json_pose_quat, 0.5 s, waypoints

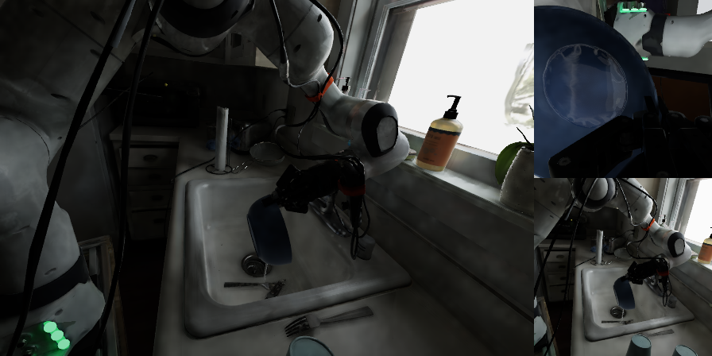R 397 -88 180, -87 29 -40, -39 11 92, 5. Camera 122 -419 441, 56 71 -42, 81 -58 11
{"arm": {"position": [0.397, -0.088, 0.180], "rotation": [0.316, 0.494, -0.676, -0.446], "gripper": 0.005}}

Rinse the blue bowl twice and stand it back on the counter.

{"arm": {"position": [0.365, -0.094, 0.175], "rotation": [0.187, 0.516, -0.786, -0.284], "gripper": 0.000}}
